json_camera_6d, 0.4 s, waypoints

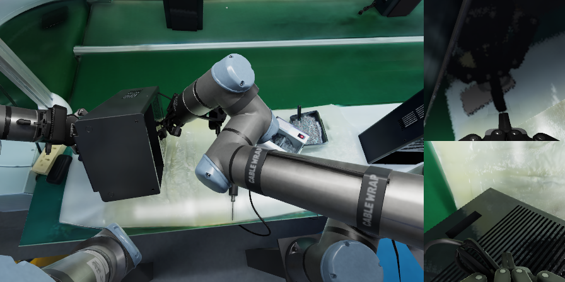R -140 -54 646, -61 25 75, -3 94 -34, 1. L -308 -19 634, 64 9 76, -3 99 -9, 0. Camera 753, 5 -45 -89
{"right": {"position": [-0.140, -0.054, 0.646], "rotation": [0.791, 0.232, 0.566, -0.032, 0.940, -0.340], "gripper": 0.001}, "left": {"position": [-0.308, -0.019, 0.634], "rotation": [0.767, -0.035, -0.641, -0.034, 0.995, -0.095], "gripper": 0.000}}

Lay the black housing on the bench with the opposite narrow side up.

{"right": {"position": [-0.140, -0.043, 0.662], "rotation": [0.774, 0.115, 0.623, -0.130, 0.991, -0.021], "gripper": 0.000}, "left": {"position": [-0.303, -0.021, 0.666], "rotation": [0.745, 0.244, -0.621, -0.117, 0.964, 0.239], "gripper": 0.000}}
